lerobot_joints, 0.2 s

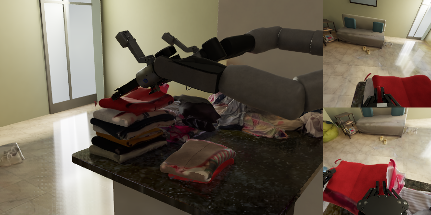R joints 94 27 -99 -77 127 7 -55, 692 -110 214, 83 -3 -55, -13 -98 -15, 10. L joints -73 12 50 -44 -61 40 3, 772 65 209, 78 -38 -50, -36 -92 13, 11. Camera 372 1028 443, 24 -94 -26, -97 -25 0
{"right_j1.pos": 94.5, "right_j2.pos": 27.4, "right_j3.pos": -99.4, "right_j4.pos": -76.9, "right_j5.pos": 127.2, "right_j6.pos": 6.6, "right_j7.pos": -55.1, "right_grip.pos": 15, "left_j1.pos": -72.9, "left_j2.pos": 11.7, "left_j3.pos": 50.5, "left_j4.pos": -44.5, "left_j5.pos": -61.5, "left_j6.pos": 39.9, "left_j7.pos": 3.0, "left_grip.pos": 15}

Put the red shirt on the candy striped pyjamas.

{"right_j1.pos": 96.2, "right_j2.pos": 27.4, "right_j3.pos": -95.3, "right_j4.pos": -76.7, "right_j5.pos": 127.2, "right_j6.pos": 10.3, "right_j7.pos": -57.8, "right_grip.pos": 0, "left_j1.pos": -76.0, "left_j2.pos": 11.6, "left_j3.pos": 49.1, "left_j4.pos": -45.0, "left_j5.pos": -62.4, "left_j6.pos": 42.5, "left_j7.pos": 4.4, "left_grip.pos": 0}
